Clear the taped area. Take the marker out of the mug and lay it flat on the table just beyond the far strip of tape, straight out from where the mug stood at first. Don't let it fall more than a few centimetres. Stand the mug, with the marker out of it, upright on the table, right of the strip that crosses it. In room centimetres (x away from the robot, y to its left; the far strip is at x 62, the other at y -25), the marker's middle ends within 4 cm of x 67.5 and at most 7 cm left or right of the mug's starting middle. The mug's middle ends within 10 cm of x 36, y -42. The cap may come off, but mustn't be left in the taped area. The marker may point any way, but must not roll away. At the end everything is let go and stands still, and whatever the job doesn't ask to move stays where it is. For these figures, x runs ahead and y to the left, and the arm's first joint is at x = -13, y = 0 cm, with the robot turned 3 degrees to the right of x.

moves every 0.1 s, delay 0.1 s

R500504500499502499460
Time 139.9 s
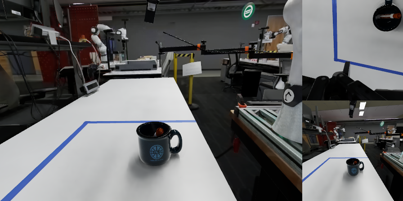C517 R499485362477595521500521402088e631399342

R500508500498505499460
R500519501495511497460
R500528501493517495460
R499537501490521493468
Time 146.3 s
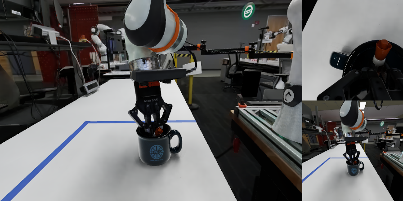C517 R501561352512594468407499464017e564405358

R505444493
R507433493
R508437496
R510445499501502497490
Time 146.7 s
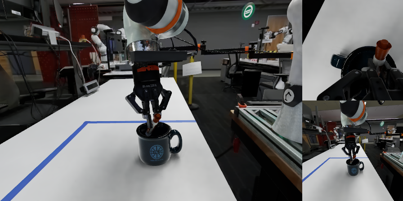C517 R500544350510594467407497463017e575400355

R511464501501502497490
R510480503501502496490
R510492504501502496490
R508497505501502495490
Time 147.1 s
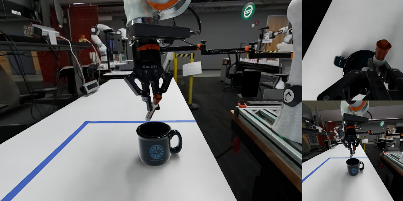C517 R501538349509594467407496463017e582397353

R507497505501502495490
R505497505501502496490
R503496504501501497490
R501496503
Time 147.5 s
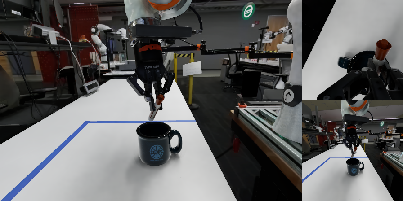C517 R503538350512594468407500465017e583397353

R499496501
R497497500
R498498499
R498500499
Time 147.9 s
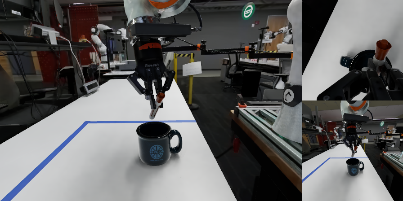C517 R502537350512594468406500465017e583397353

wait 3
R492501500501500501490
R484501501502499501490
R470502503505499503490
R458504503507498504490
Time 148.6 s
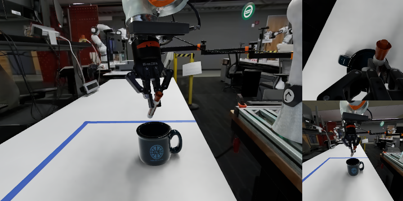C517 R500535351512595470407500464017e582397353

R451507503508498504490
R446511503509498505490
R443513503509498506490
R442515502509497506490
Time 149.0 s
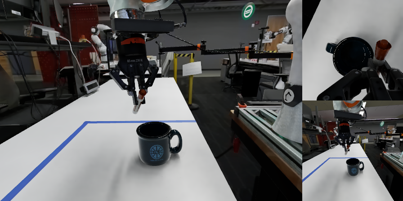C517 R486534352508598481408500461017e576399353

R453514501507498505490
R453514500507498505490
R450514501507498506490
R445514502508498507490
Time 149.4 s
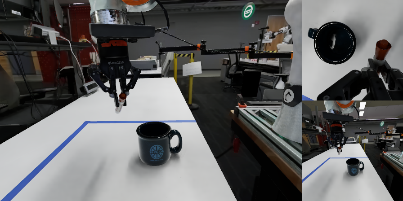C517 R475535353505599488409500459017e569402354

R454514500506498506490
R453515501506498505490
R451516502507498506490
R445517503508497506490
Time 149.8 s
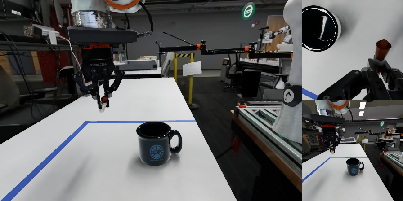C517 R463536354501600496410499457017e562406354

R455517501506498505490
R453519500506498505490
R451520501507497506490
R446521502508497507490
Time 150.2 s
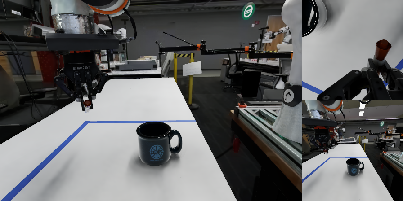C517 R450538356497600506411500454017e554411352

R455520500506497506490
R454523500506497506490
R452525501507497506490
R447526501508497506490
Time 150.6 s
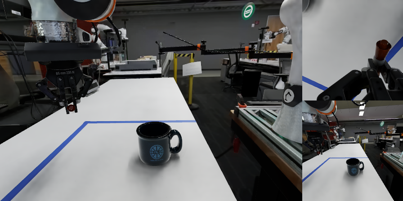C517 R440540357492599513412499452017e548416351

R456525499506497505490
R455529499506497505490
R454533500506496506490
R451536501507496506490
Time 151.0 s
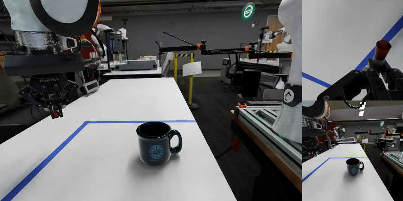C517 R427544358487597521413500450017e540425348

R459533500506496505490
R460537500506496505490
R460541500507496506490
R457545500508496507490
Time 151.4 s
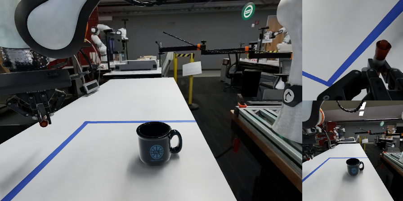C517 R418550359484595528415501448017e534433345

R465541499506496506490
R468546498506496505490
R472548499505496505490
R474548499505496505490
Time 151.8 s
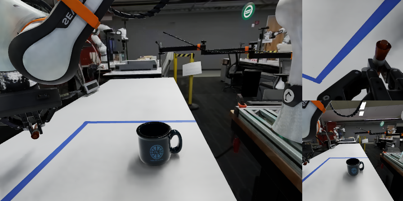C517 R410560359479591535416501446017e528445341

R477547499505496505490
R481539499503497504490
R486535498502497503490
R489532498500498502490
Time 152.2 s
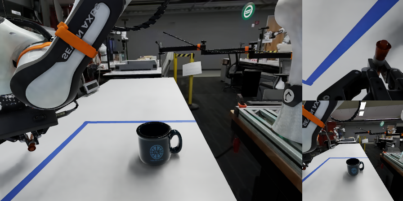C517 R406567360476589539416502445017e526453340

R492530499499498502490
R495529499
R496528499
R497528499
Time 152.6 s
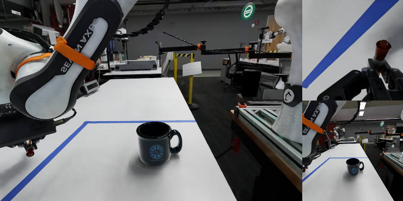C517 R404570360476588540417502445017e524457339

R497528498
R497528498499498501490
R498525499
R499522499
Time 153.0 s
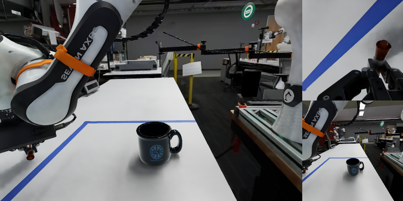C517 R404573360475588540417502445017e524460339

R499520499
R500518498
R500518498
R501518498
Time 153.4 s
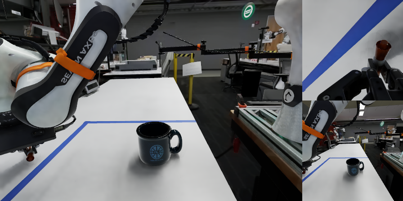C517 R403574360475588540417502445017e524461339

R501516499
R501512500
R500505500
hold
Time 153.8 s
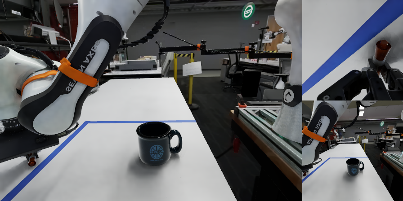C517 R403577359474588539418501443017e523463339

hold
hold
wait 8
R501501499499500500528
R501501499499500500528
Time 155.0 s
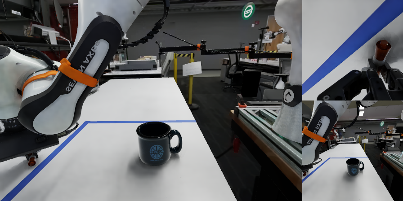C517 R403577359474588539417500444021e523463340

R501500499499499500527
R501500500500499500519
R503492499500499499511
R503484499
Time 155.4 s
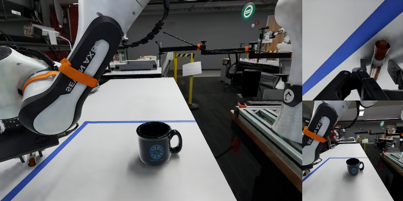C517 R403578359473588538417499444044e523462340

R510464497499499498500
R516444495497499497500
R531429494494499494500
R546421494492499492500
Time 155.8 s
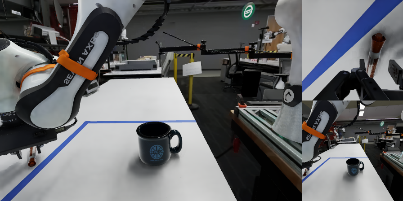C517 R403570358472589536418497443044e525456340

R545439497494500492500
R554453497495500491500
R560467497495499491500
R565473496495499491500
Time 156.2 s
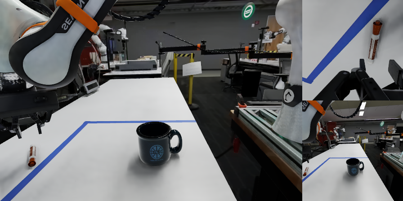C517 R413555357477593529417497444044e531438343

R553477498496499493500
R553478498496499494500
R555479497495499494500
R560481496495499495500
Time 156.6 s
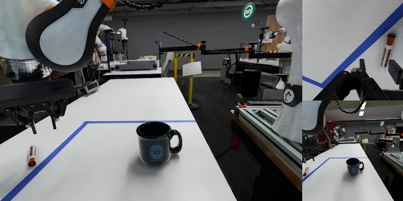C517 R425552356483595525417500445044e537429344

R549482497496498496500
R551482497495498497500
R553483497494498496500
R557484497494499496500
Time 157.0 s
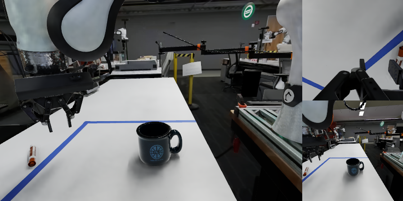C517 R436551355486597521417501444044e542422346

R547484498495499497500
R548485498495498498500
R550485497495498498500
R556486497494498497500
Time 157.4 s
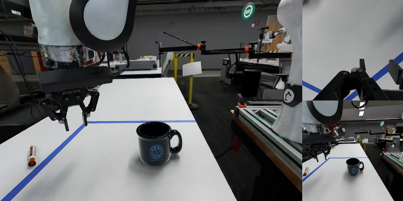C517 R448550353490598516417501444044e548416348

R546486498496499498500
R547486498496499498500
R549486497495499498500
R554488496494499497500
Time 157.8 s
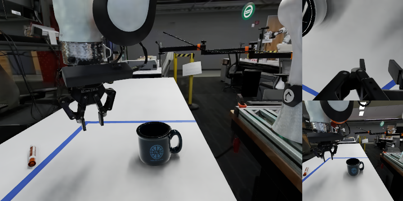C517 R462550352494599511417501444044e555410349

R544487498495499498500
R545487499496499498500
R544487499496498499500
R544488498496498499500
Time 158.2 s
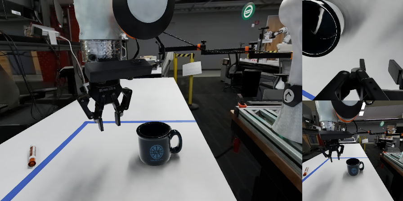C517 R472550351497600507417502444044e561406350

R540488498496499499500
R531488499497499500500
R525488500497499500500
R522488500
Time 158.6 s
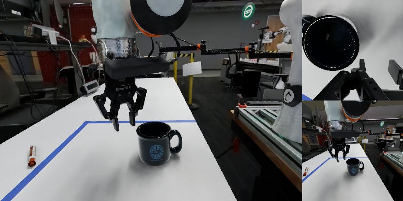C517 R482550350500600503417501444044e566403350

R519489500
R517489500
R516489500499499501500
R515490500
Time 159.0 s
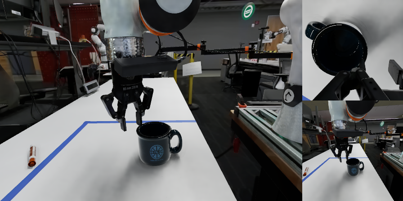C517 R486550349501600502417502444044e568402351

R514489501498499501500
R513490501
R510489502
R507489502
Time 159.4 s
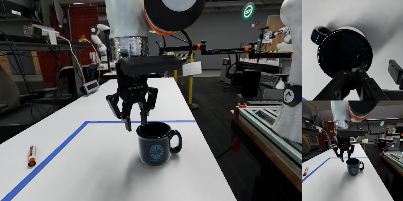C517 R489550349501600500417501444044e570402351

R505489501
R504489501
R503490501
R503491501
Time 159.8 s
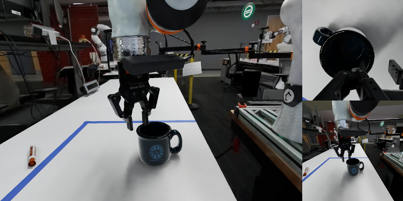C517 R490549349500600500417500444044e572401351

R503493501
R502496500
hold
hold
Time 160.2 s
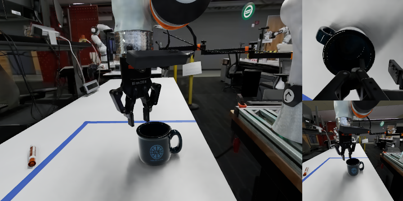C517 R490547349499600500418500443044e574400350

R499502500
R499502500
R499502500
R499502500
R499502500
R499502500
R499502500
R499502500
R499502500
R498502500
R498502500
R498501500
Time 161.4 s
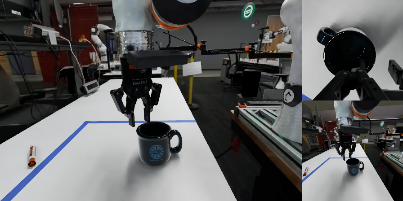C517 R491547349500600500418500443044e574400350

R497500500
R497500500
R497499500
hold
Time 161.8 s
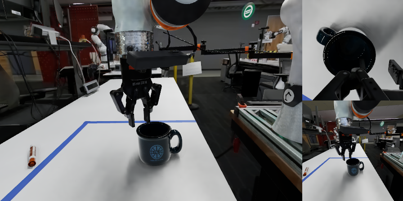C517 R490547349500600500418500443044e573400350

hold
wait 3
R501506500
R501513500
R501525500
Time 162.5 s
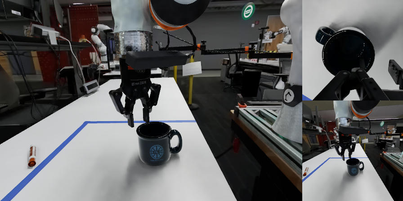C517 R490548349500600500418500443044e572401351

R501535501
R501537501
R501535502
R500525502
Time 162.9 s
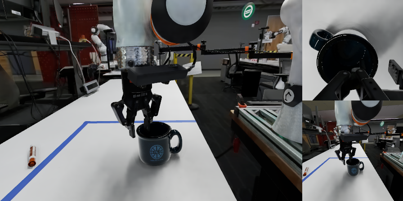C517 R491559348500600499418499443044e565404351

R498517503
R497508503
R497503504
R498500504
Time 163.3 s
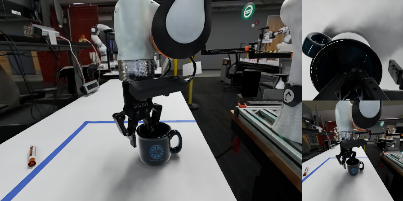C517 R490562348500600499417499444044e561406351

R499499504
R500499504502500500460
R500499504502500500460
R500499503501500500460
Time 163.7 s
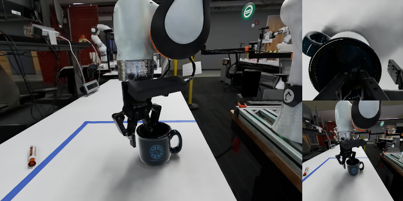C517 R490562349500600499418500443033e561406351

R501499501501500500467
R501498499501500500476
R501498499501501500486
R501491499500500500487
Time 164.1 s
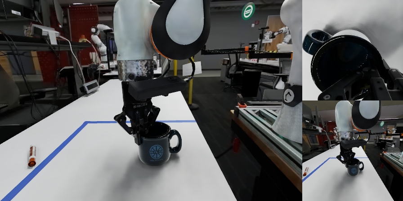C517 R490562349500600500418500443013e561406351

R501483499500500500487
R501471500500500500487
R502460499
R503462499
